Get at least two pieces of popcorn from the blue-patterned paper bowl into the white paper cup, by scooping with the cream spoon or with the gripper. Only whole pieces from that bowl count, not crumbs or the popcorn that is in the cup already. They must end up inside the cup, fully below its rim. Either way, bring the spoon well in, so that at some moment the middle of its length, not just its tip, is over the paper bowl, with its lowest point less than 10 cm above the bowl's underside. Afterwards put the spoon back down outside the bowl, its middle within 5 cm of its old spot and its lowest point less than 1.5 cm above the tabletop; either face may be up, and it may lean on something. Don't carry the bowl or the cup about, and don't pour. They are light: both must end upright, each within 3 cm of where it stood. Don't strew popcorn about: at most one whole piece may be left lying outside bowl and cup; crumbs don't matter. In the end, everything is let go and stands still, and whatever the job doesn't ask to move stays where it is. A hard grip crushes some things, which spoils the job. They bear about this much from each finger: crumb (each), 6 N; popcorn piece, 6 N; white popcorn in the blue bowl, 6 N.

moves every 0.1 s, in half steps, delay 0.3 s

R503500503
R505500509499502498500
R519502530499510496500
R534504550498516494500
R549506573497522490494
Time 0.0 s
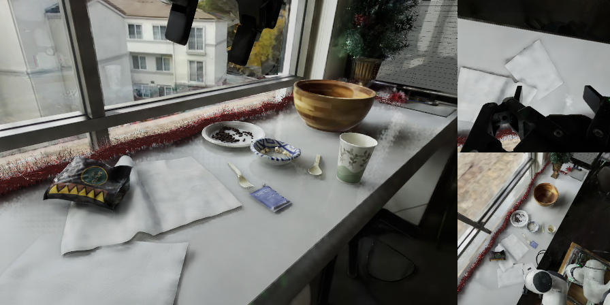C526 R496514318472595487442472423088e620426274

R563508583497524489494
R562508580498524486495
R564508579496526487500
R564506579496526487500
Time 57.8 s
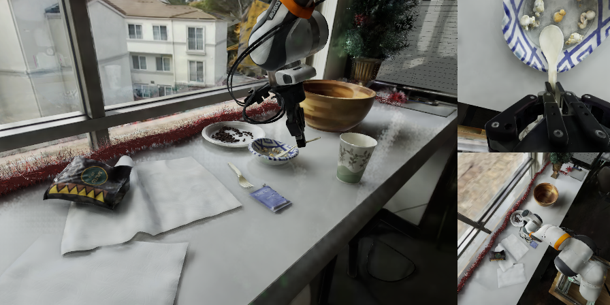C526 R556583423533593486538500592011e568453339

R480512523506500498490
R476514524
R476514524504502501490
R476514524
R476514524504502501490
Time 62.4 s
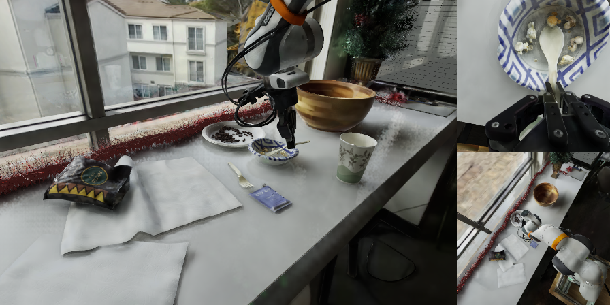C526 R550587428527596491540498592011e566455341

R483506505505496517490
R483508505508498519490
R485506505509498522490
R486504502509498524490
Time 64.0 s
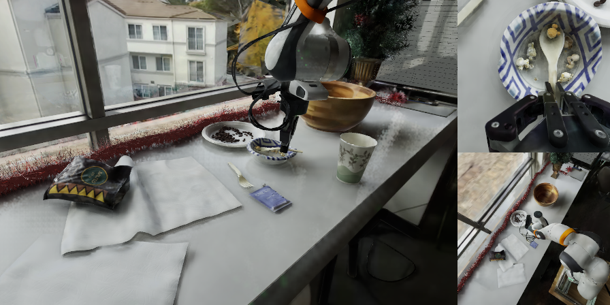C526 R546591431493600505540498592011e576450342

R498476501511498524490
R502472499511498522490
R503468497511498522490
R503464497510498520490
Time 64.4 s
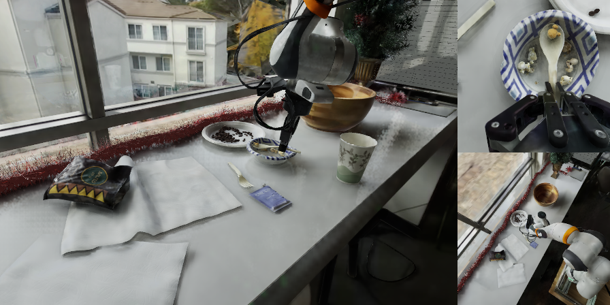C526 R544590431482598509540499592011e581449342

R501462498510498520490
R502458499512498517490
R500454500512500517490
R500452500512500517490
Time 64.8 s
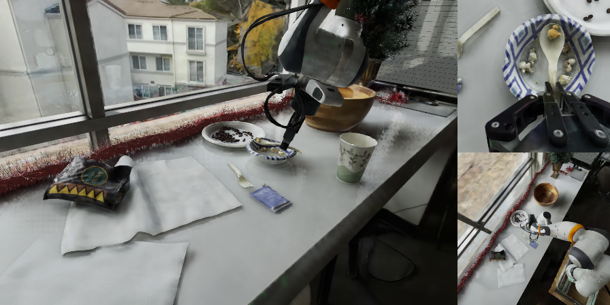C526 R545588430473596512540500592011e587447343

R500448500512500517490
R502444501511498515490
R503450503510498512490
R503454503507500510490
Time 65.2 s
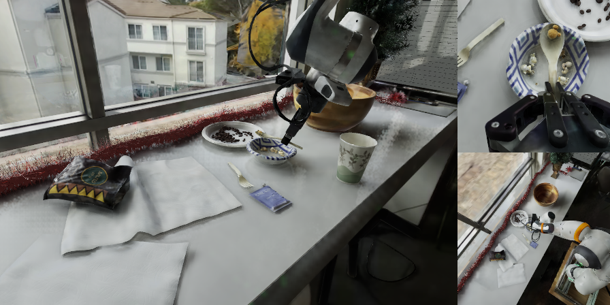C526 R545583430464592516540500592011e592445341

R500466500506500506490
R498476501
R498482501
R498484501
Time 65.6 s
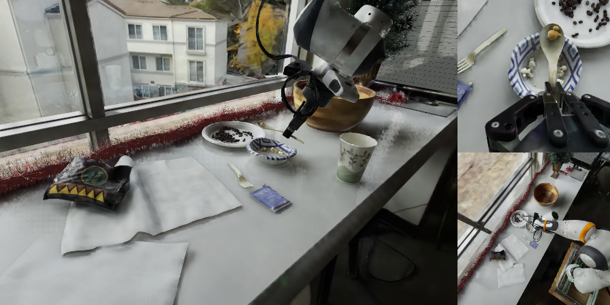C526 R546578430459589519540499592011e596442339

R499484502
R499484504
R501486504
R501490504
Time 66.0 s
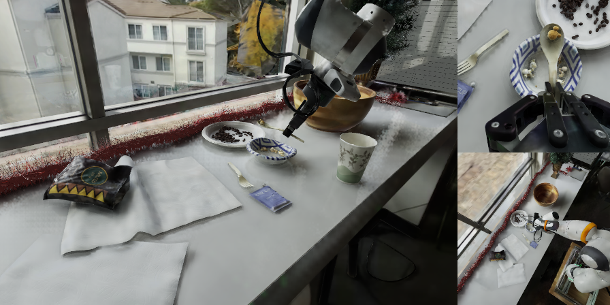C526 R545577430458589519540499592011e597442339

R501496502
hold
hold
hold
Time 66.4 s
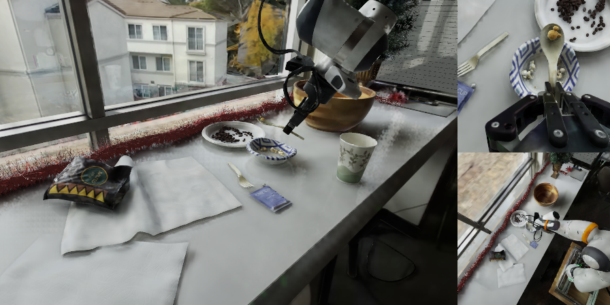C526 R545575430457588520540499592011e598441338

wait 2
R504496499
R508490498498498501490
R531468491498492499490
R549446481497488497490
R578426468496480495490
R602414457495476491490
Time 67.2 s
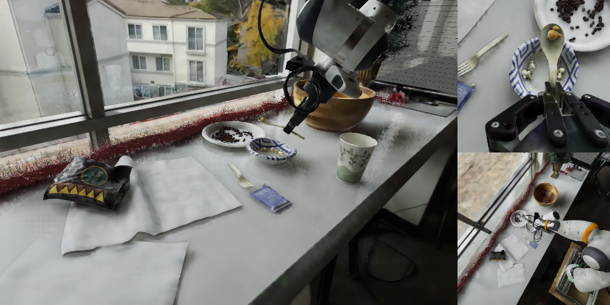C526 R546575430457588520540498592011e598440337

R610426450495474491490
R609444446495474489490
R593464447493476490490
R589480448493476490490
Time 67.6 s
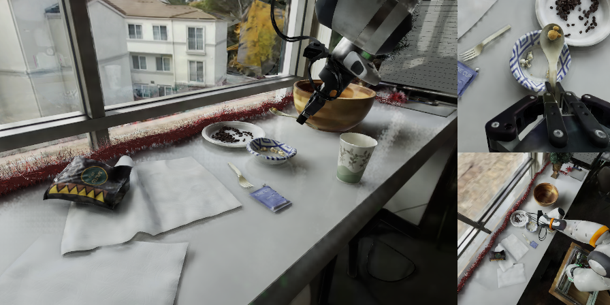C526 R556565429457589517533497594011e600435330

R589490450493476492490
R589494454495476491490
R593494455495476491490
R595492455495474489490
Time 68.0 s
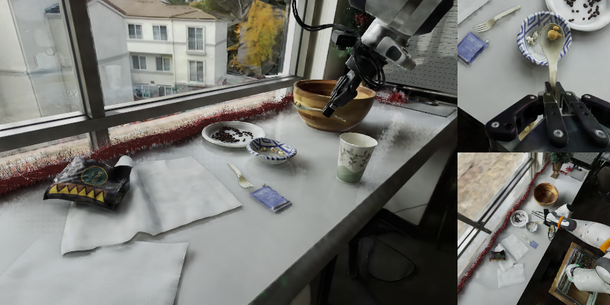C526 R570559423459590512522497597011e602431321

R593490455495476491490
R593494455495476491490
R590498458495476491490
R582502461495478491490
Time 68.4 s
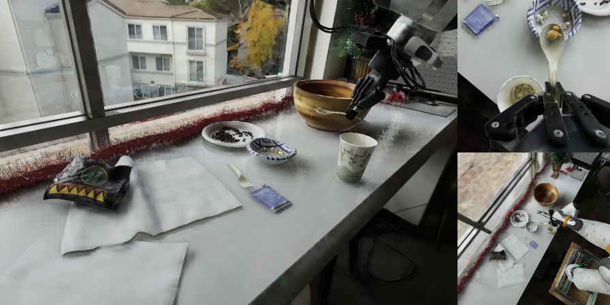C526 R583559418461592508512497599011e604429318

R565502466496482493490
R553504469494484494490
R544504474494486494490
R539504476494488494490
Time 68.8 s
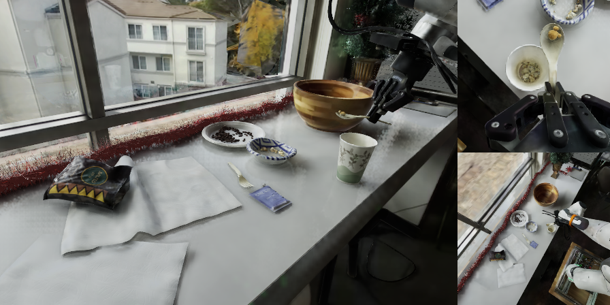C526 R596560413464593504501496600011e606428316

R535504479494490495490
R533504479494490495490
R534504481494492495490
R530504482494492495490
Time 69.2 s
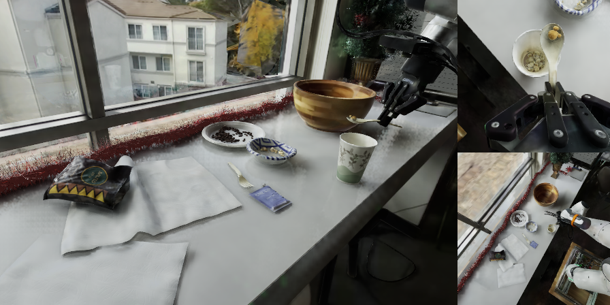C526 R601561411465594502497497600011e607428315

R528504483494492495490
R526506484495492497490
R523504487495494497490
R519502488495494497490
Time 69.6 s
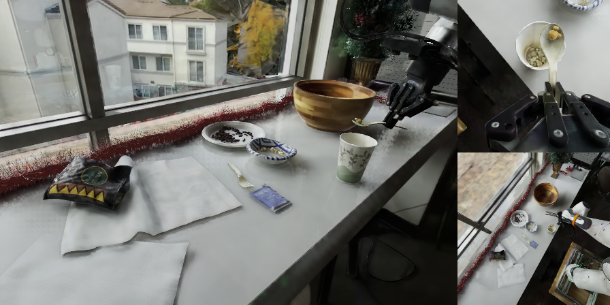C526 R603561410466594502495496600011e608428315

R516502491495496497490
R514502492495496497490
R514500492495496497490
R514500492495496497490
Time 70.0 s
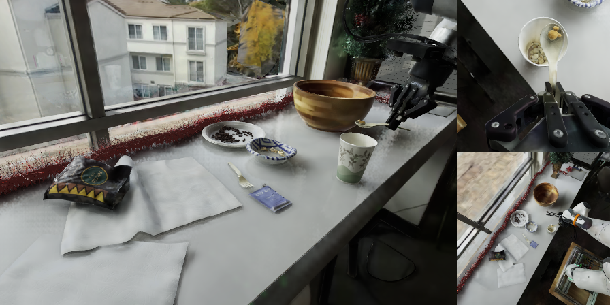C526 R604562409466594501493496600011e608428315

R513500494495496497490
R508498498
R502498501
R499498504
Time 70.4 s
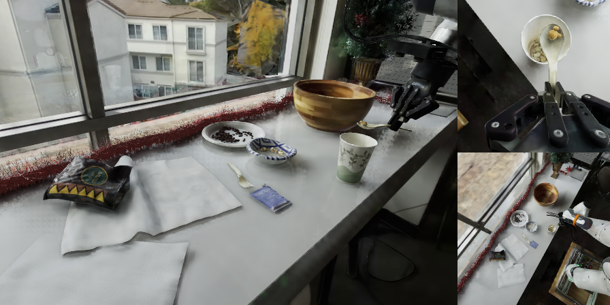C526 R606562408467594500492498600011e608428315

R497498505
R497500505
R497502503
R499502502
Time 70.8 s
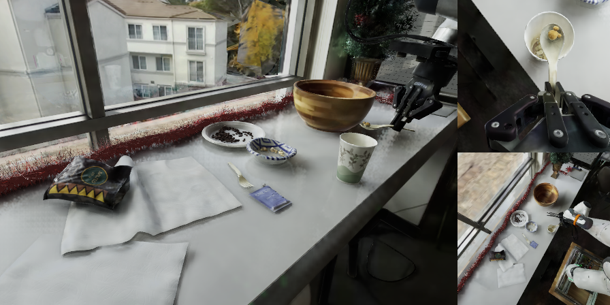C526 R607562408467594499491498600011e608428315

hold
hold
hold
hold
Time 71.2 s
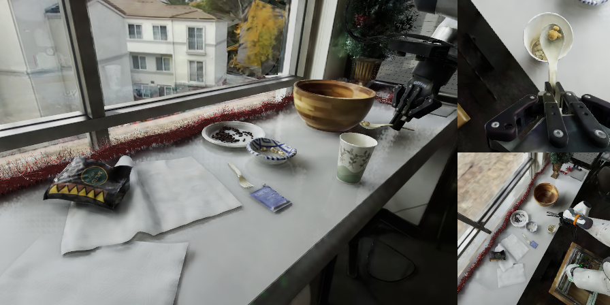C526 R606562408467594499491498600011e608428315

hold
hold
hold
hold
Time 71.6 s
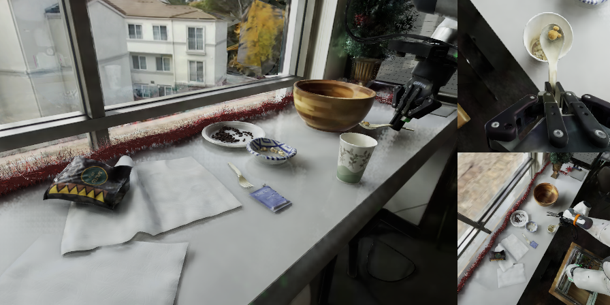C526 R606562408467594498491499600011e608428316

hold
R498500501501500496490
R498500499502500491490
R494502500502502480490
R494500500504502472490
R489500499507502462490
R486498494510500457490
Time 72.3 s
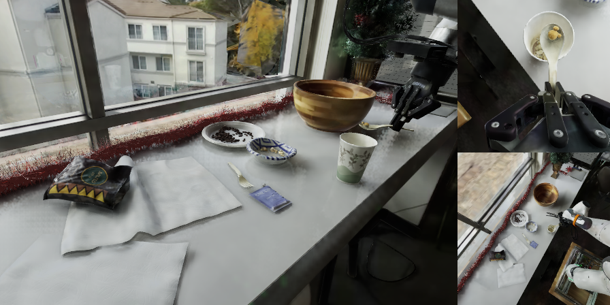C526 R606562408469595497491500600011e608429316

R482494489511500455490
R479490487511500453490
R479486485511500453490
R478486488513500454490
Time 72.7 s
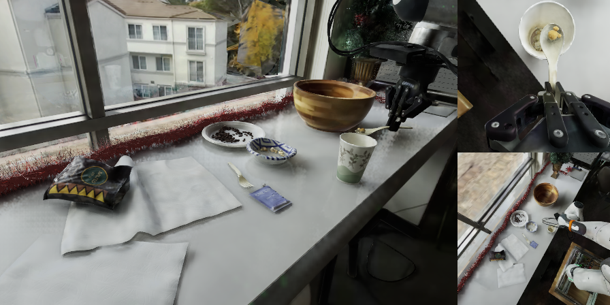C526 R606563409488599498491501600011e606428315

R478486488513500454490
R478490488511500455490
R479492485508500456490
R479492485508500456490
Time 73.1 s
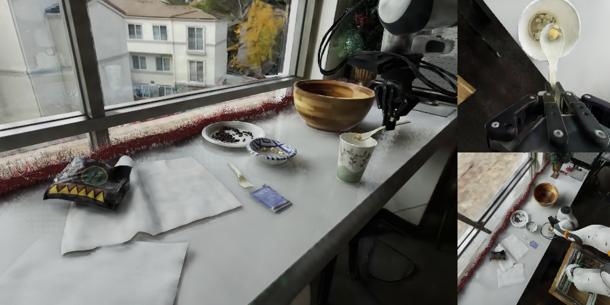C526 R603562409515599501491500600011e602428313

R476494490505498455490
R474496495504498453490
R468500499504498453490
R465502500504500453490
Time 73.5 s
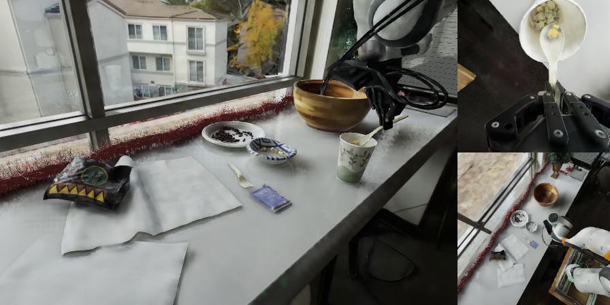C526 R602561408540592506491498600011e600428314

R463506501503500455490
R463508503502498458490
R468510504500498466490
R473512502499498475490
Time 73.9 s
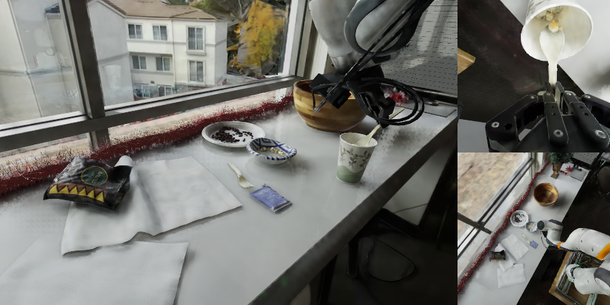C526 R599559407563577509490497599011e595430318

R481512499496498487490
R487510498494498495490
R491502497
R492496494
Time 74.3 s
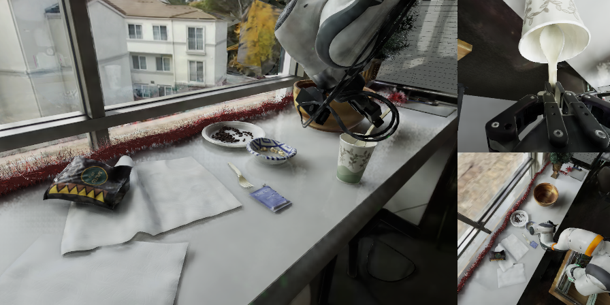C526 R595559407576564511490496599011e591434325

R491470492
R491446490494498502490
R490420488494494506490
R487402485491490511490
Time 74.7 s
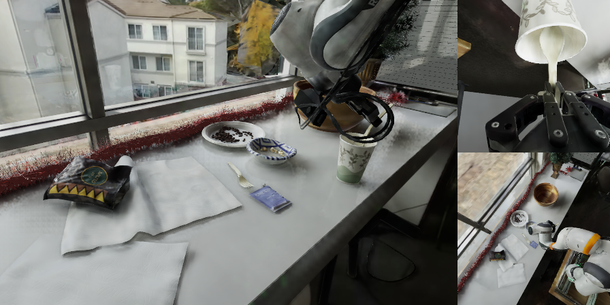C526 R595559408578562510490496599011e590434326

R483418480487480521490
R485440477486474529490
R479478479484466536490
R476506484483462541490
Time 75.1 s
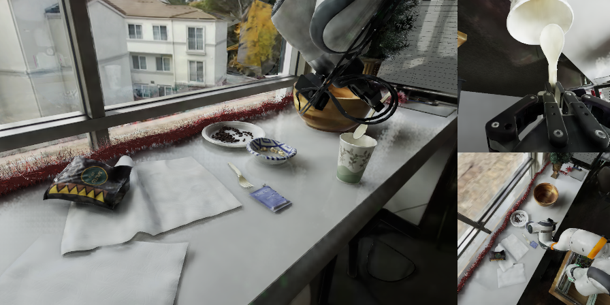C526 R595548411577562513489494599011e591432321

R472522492482460543490
R467528495480458544490
R463530501480458544490
R460528506480458544490
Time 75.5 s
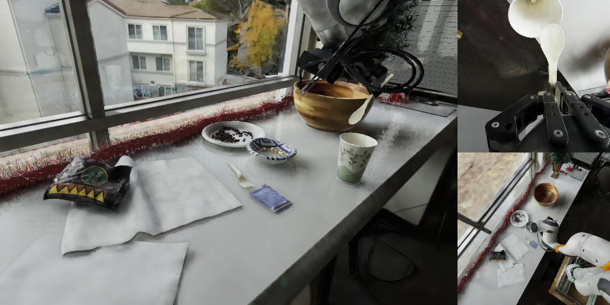C526 R592542413565573520475496597011e594427311

R459526508477458542490
R457526511477458540490
R456526513476458539490
R455530518476456539490
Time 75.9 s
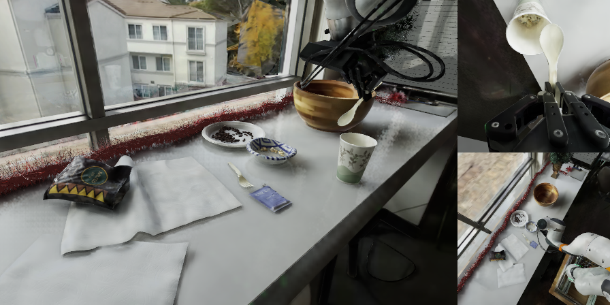C526 R587546416545586523458498591011e597426307

R453534523476456539490
R453536531476458537490
R455536537475458535490
R454538541474458533490
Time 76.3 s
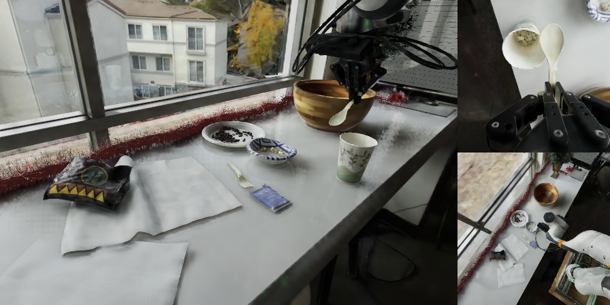C526 R582549417525595518442500581011e598426309

R454550541472458531490
R453562539468458531490
R454578535469462528490
R456590534471466528490
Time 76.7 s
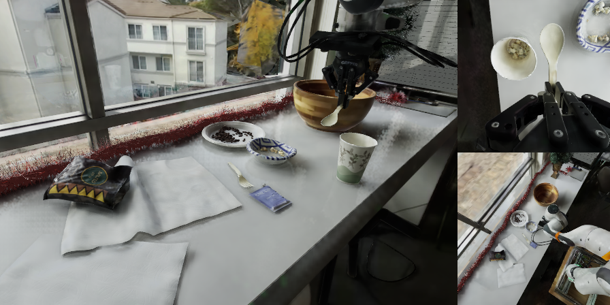C526 R577554421508599508427500569011e598429317

R459590529474470525490
R463592524475474522490
R466592519477476522490
R467594516479476521490
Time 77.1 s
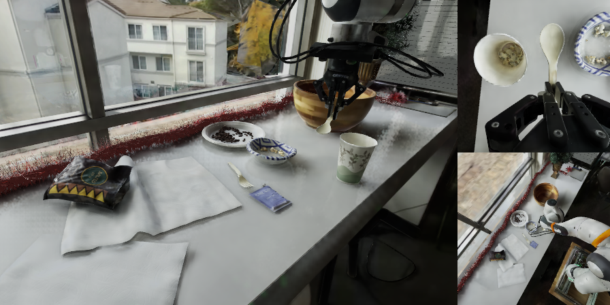C526 R573564425497600494417501555011e598436330

R471568513485482519490
R474562512488488516490
R476554509490490516490
R476550505492492515490
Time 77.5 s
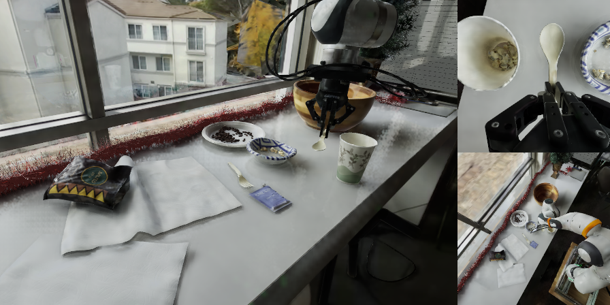C526 R571580427494598481410503544011e598446344

R478546503494492514490
R480534502494494514490
R480528504496496514490
R482520503498498513490
